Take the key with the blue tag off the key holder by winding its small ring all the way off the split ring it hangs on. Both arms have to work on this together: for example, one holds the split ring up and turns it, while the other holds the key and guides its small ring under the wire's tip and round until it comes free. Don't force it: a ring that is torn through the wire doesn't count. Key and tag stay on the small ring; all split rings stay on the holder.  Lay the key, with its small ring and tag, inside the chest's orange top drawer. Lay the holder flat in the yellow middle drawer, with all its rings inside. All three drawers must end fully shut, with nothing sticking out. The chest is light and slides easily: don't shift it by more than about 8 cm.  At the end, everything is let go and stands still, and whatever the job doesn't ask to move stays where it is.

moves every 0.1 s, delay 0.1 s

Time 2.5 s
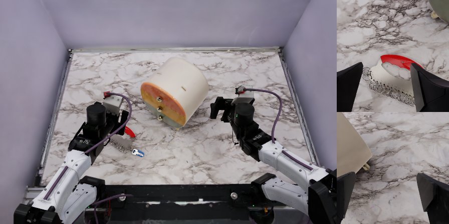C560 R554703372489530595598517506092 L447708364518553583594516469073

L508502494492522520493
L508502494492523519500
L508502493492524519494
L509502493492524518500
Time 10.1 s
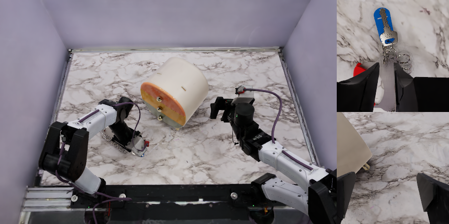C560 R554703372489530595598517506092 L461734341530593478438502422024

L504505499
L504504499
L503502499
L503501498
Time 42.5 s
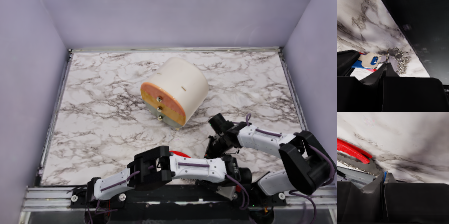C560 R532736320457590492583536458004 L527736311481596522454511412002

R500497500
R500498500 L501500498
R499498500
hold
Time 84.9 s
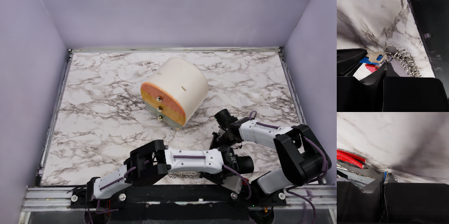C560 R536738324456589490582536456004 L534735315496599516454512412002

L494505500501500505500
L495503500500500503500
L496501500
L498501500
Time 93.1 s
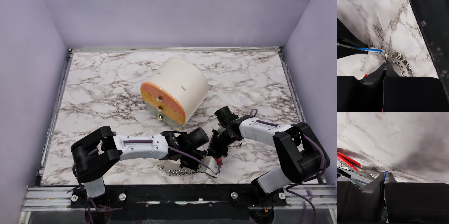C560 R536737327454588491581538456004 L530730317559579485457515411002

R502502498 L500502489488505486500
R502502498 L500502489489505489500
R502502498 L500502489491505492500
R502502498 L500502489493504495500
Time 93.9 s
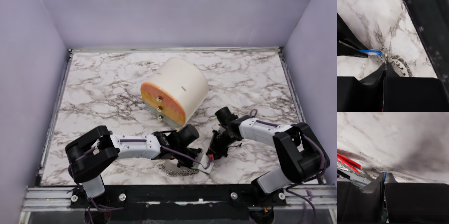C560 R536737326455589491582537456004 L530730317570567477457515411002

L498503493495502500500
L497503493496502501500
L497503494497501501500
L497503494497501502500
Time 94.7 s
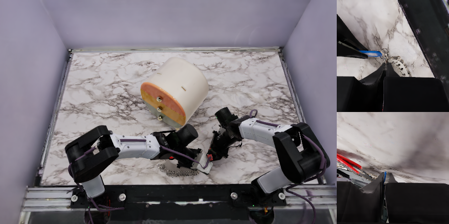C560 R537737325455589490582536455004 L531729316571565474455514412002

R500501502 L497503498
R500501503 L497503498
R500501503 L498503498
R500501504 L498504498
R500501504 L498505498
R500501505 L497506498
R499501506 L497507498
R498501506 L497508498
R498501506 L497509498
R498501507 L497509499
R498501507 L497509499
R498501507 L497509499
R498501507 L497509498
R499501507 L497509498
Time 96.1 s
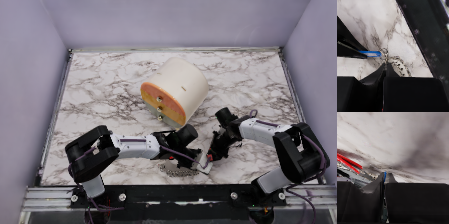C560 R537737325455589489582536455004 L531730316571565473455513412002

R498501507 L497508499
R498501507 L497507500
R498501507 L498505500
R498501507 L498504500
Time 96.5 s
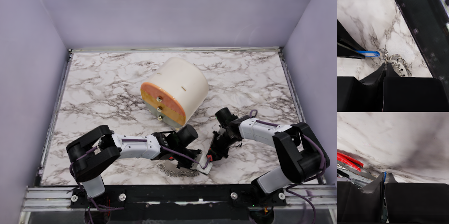C560 R537737325455589489582536455004 L530731315571565472454512412002

R498500507 L498503500
R498499507 L498503501
R498499507 L498502500
R498499506 L498502500
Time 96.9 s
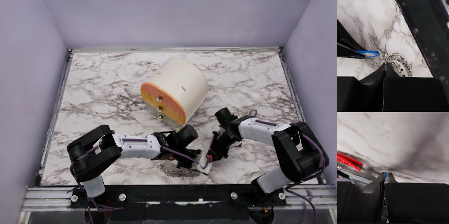C560 R537738325455589489582535455004 L530731316571565472455512412002

R498498506 L498502500
R499498505 L498501500
R499498505 L498501500
R499498505 L498501500
R497498505
R496498506
R496498506
R495498506
R496498506
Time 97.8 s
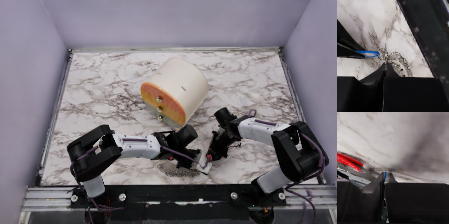C560 R536738326456589489582535455004 L530731316571565473455512412002

R496498506
R496498506
R496497506
R496497506
R497497506
R497498505
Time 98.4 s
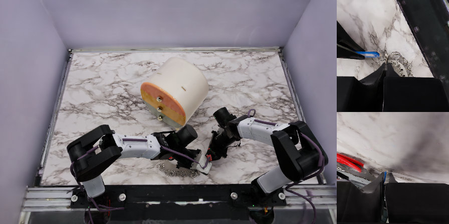C560 R536738326457589489582535455004 L530732316571565473455512411002

R497498504
R497498503
R497498503
R498499503
R498499502
R498499502
R498499502
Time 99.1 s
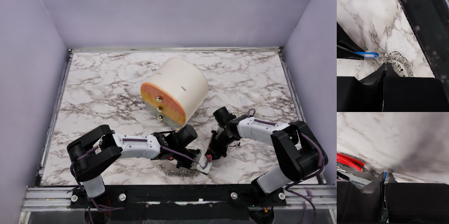C560 R536738326456589490582535456004 L530732316570566473455512411002

R498499501
R498499501 L501499500
R499499501
R498499501 L501498499
R498499501 L502497499
R498499501 L501495500
R497499501 L501494500
R497499501 L502493500
R497498501 L502491500
R497498501 L503490500
R497498501 L503489500
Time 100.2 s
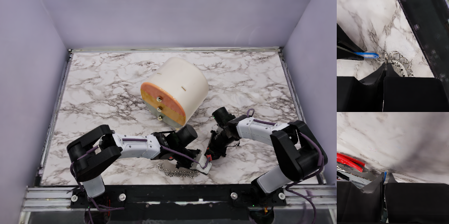C560 R535738326456589490583535456004 L529732316570567473455511411003

R497499501 L503489500
R497499501 L504488500
R498499501 L505488500
R498499501 L505489501
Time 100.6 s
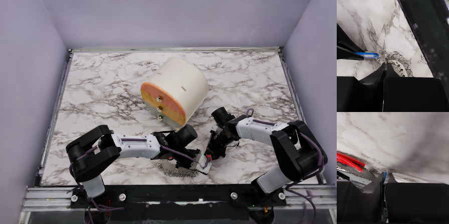C560 R534738326456589490582535456004 L529732316569567473455510411003

R499499501 L506489501
R499499501 L506489501
R499499501 L506489501501500497500
R499499501 L506489501501500497500
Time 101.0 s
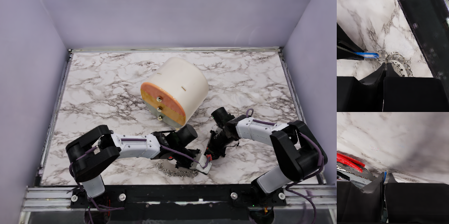C560 R534738326456589490582535456004 L529732316569568473455510411003

L506489501501500497500
L506489500500500497500
R498500501 L506488500500500497500
R498500501 L506487500500500497500
R497500501 L506486500500500497500
R497500501 L507485501501500496500
R497500501 L507484501501500496500
R498500501 L508483501501500496500
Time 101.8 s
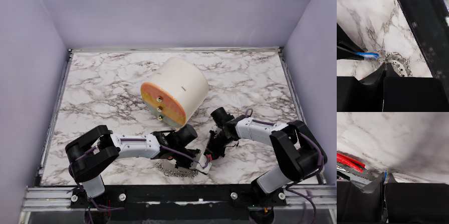C560 R534738326456589490582536456004 L528731316568568473455510411003

R498500501 L508483501501500496500
L509483501501501496500
L509484501501501495500
L510484501501501495500
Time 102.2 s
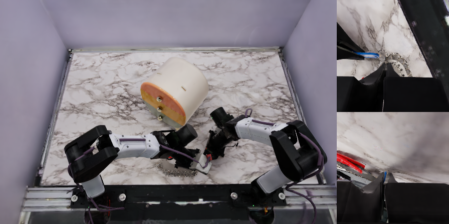C560 R533738326456589490582536456004 L528731316567569473456509411003

L510484501501501494500
L510484501501501494500
L510484501501501494500
L510484501501501494500
L510485501501501495500
L510485501501501495500
L510484501501501494500
L510485501501501494500
L510485501501501494500
L510485501501501494500
L509486500501501495500
L509487500500501495500
L508487500500501495500
L508487500500501495500
L508487500500501495500
L508487500500501496500
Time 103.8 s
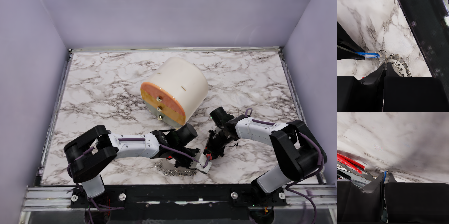C560 R533738326456589490582536456004 L528730316568569473456509411003

L508488500500501496500
L508488500500501496500
L508489500500501495500
L508489500500501495500
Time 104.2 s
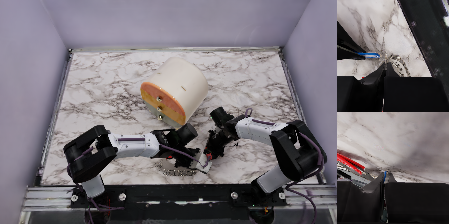C560 R533737326455589490582536456004 L528730316567569473456509411003

L508489500500501495500
L508489500500501495500
L508490500500501495500
L508490500500501495500
L508490500500501495500
L508490500500501496500
L508490500500501496500
L508491500500501496500
L508491500500501496500
L507492500500501496500
L507492500500501496500
L506493500500501496500
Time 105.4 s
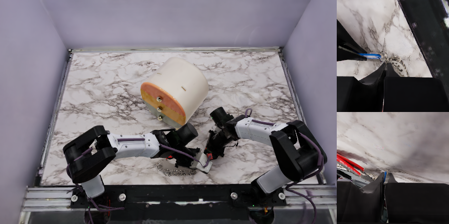C560 R533737326455589490582536456004 L528729316568569474456510411003

L506494499500501496500
L506494499500501497500
L505495499500501497500
L505496499
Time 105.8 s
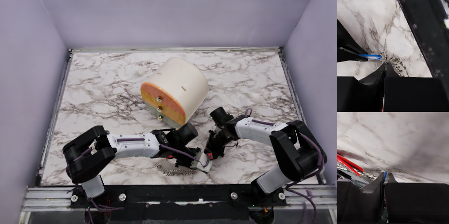C560 R533737326455589490582536456004 L528728316568568474456510411003

L504496499
L504497500
L503497500
L503498500
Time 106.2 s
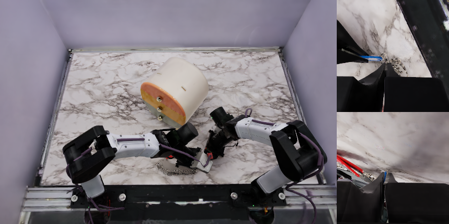C560 R533737326455589490582536456004 L529728316569567473455510411003

L502498500
hold
R501502500
R501502499
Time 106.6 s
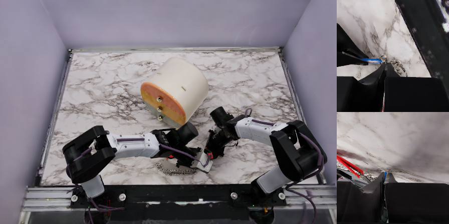C560 R533737327455589490582537456004 L530727316570566472455510411003

R502502499
R502503499
R502503499 L500501502
R502503498 L500501502
R502503498 L499501502
R502503498 L499501502
R502503498 L499501502
R502503498 L499502502
R502503497 L499502502
R502503497 L499502502
R501504497 L499502501
R501504497 L499502501
R501504497 L499502501
R501504498 L499501501
R501505497 L499501501
R501505497 L499501501
R501505497 L499501501
R501505497 L499501501
R501505497
R502504497
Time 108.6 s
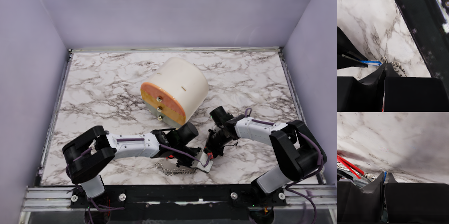C560 R532737327455589491581537456004 L530727316570566472455511411003

R502504497
R502504496
R502504496
R502504496
R503504496
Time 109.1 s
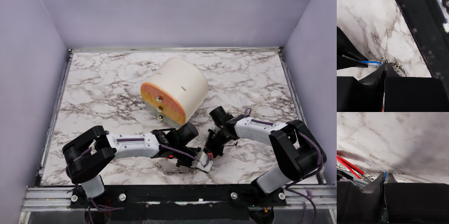C560 R532737328455589492581538456004 L530727316570566473455511411003

R503503496
R503503496
R503503496
R504503496 L500501500
R504503496 L500502500
R505502496 L500503500
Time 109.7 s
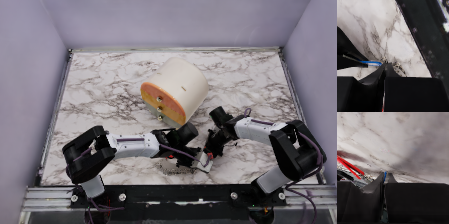C560 R532738327455589492581537455004 L530727316570566473455511411003

R506502496 L500505500
R507502495 L500506500
R508502495 L500508500
R508502494 L500509500
R509501493 L500511500
R510501493 L500512501
R511500493 L500514501
R511500493 L499515501
R512500493 L499517501
R511500492 L498519501
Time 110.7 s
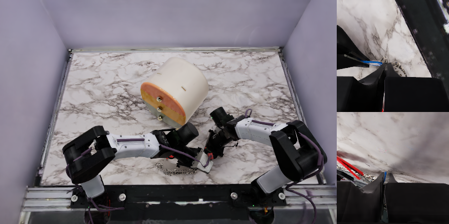C560 R532738327454589492581537454004 L530727316570566473455512411003

R510500492 L497520501
R509499491499497499497 L496521501
R509498491499497499497 L496522500
R508498491498497499497 L495522500
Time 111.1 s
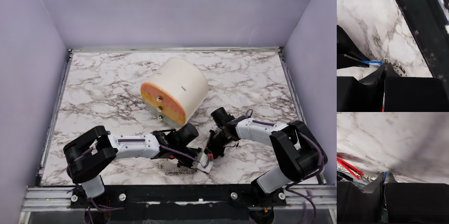C560 R533738327455589492581537455004 L531728316571565473455513412003

R508497490498498500497 L495522500
R507497490497498500497 L494522500498499503500
R507497490497498500497 L494521500498499503500
R505497490497498500497 L493521500498499504500
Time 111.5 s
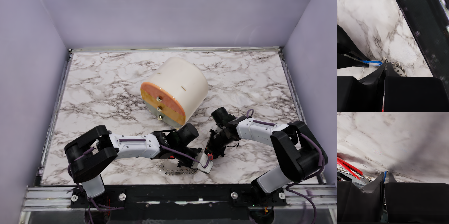C560 R534738328455589493581537455004 L532728316572564474455514412003

R504497489497498500497 L491522500498499504500
R503498490496499500497 L490522500498499505500
R502498491496499500497 L490521501498498505500
R500498492496499501497 L490518503499497505500
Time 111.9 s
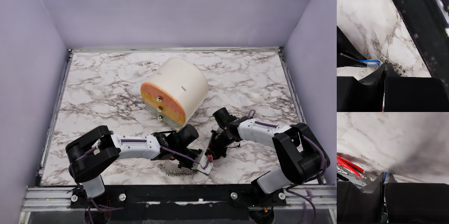C560 R536738327457590494582536457004 L532729315572563471454513412003

R498498493497499502497 L492513505500497505500
R497497495497500502497 L493508505500497504500
R496497497498500503497 L495506504501498504500
R496497499 L495504504501498503500
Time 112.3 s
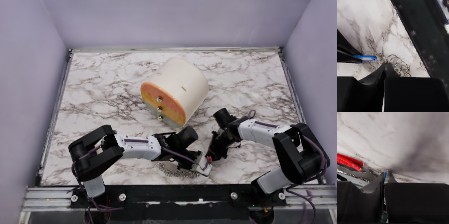C560 R536738326458590492583535456004 L531732314571564471453512412003

R496497500 L495504504501498503500
R497498500 L496503504501498503500
R498499500 L497503503
L498501503
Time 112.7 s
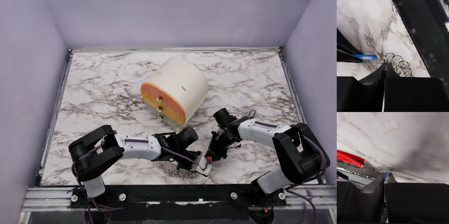C560 R536738325456589491582536456004 L530733314570565471454511412003

L499500502
hold
hold
hold
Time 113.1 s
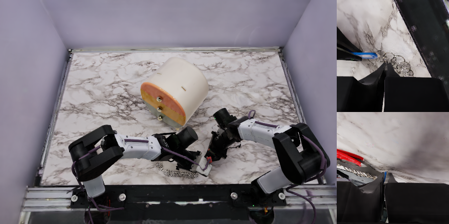C560 R535738325455589490582536456004 L530733315569566472454511412003

L501499501
L501498501
L501498501
L501499500
L502499500
L502498500
L502499500500500499514
L502499500500500499511
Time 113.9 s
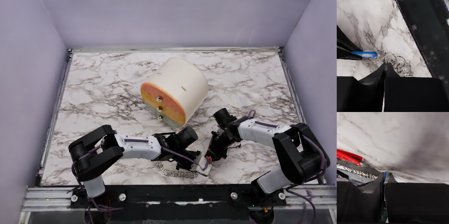C560 R535738325455589490582536456004 L529734315569567472455511412004

L502499500501500501508
L502499501502500503500
L502499501504499508500
L503499500506499511500
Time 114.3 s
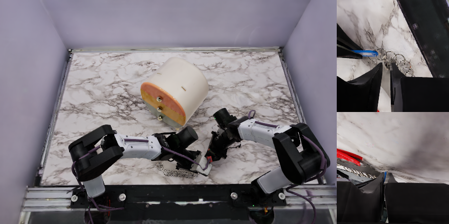C560 R535738325455589490582536456004 L529733316568568474455511411015

L501502499507499514500
L498505496508499516500
L495508497508499518500
L494508498508499518500
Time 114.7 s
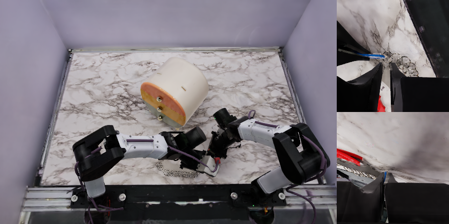C560 R535738325455589490582536456004 L532732317563575479456512411015

L494507499508498518500
L493506498508498518500
L493506498508498518500
L493505498508498518500
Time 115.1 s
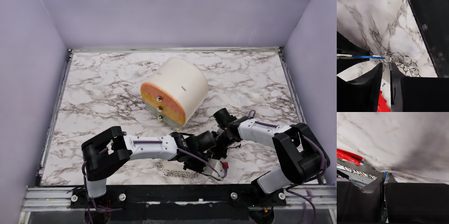C560 R535738325455589490582537456004 L532734317549586487455512412015

L492505498508498518500
L492505498508497519500
L491505498508497519500
L492504498508497519500
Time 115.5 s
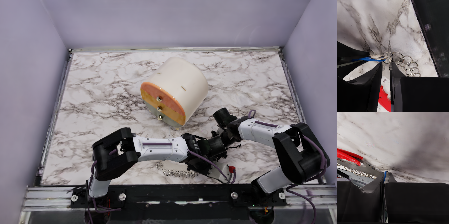C560 R535738325455589491582537456004 L533735317535593495454513412015

L490504497508498519500
L490503497508498519500
L491503496508498518500
L491503496508498518500
